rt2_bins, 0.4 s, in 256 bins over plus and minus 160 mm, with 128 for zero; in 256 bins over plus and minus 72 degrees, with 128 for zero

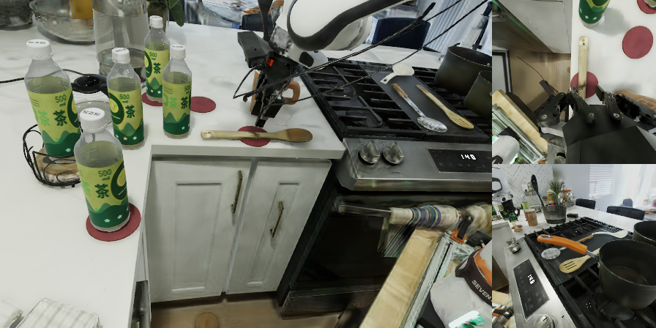R 587 63 63, 11 16 -98, 79 -62 -1, 50. Camera 210 625 461, 44 -64 -63, -74 -66 15

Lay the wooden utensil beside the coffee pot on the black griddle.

0 128 128 124 128 128 128 112
